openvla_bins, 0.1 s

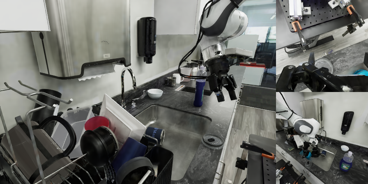R 344 35 602, 19 97 -19, -83 5 -56, 88. Camera 447, -1 -94 -33

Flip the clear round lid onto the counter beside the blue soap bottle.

130 134 136 120 140 130 255
